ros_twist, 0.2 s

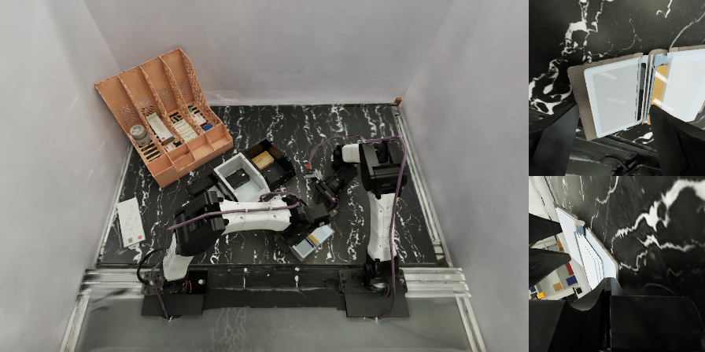R 227 -162 12, -50 71 -51, 31 -40 -86, 0. L 129 -75 38, 26 2 -97, 62 -77 15, 71. Camera -182 10 962, 51 1 -86, 0 -100 -2

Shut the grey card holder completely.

right_twist: {linear: {x: 0.000, y: 0.000, z: 0.000}, angular: {x: 0.00, y: 0.00, z: 0.00}}
right_gripper: {position: 0.000}
left_twist: {linear: {x: -0.001, y: 0.000, z: -0.002}, angular: {x: 0.00, y: 0.00, z: 0.00}}
left_gripper: {position: 0.070}
